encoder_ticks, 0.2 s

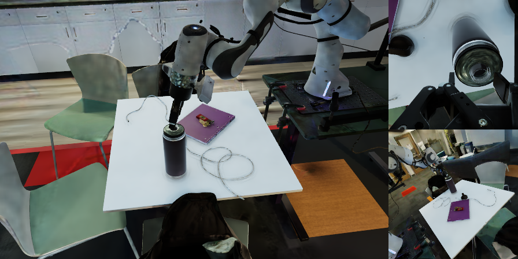R joints 20 49 4 -70 -15 129 48, 745 289 248, 20 -7 -98, 31 95 0, 59. Camera 813 1122 860, -13 -78 -61, -99 17 0
2281,2610,2093,1249,1881,3517,2599,59

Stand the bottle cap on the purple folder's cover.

2275,2698,2102,1418,1941,3375,2642,58
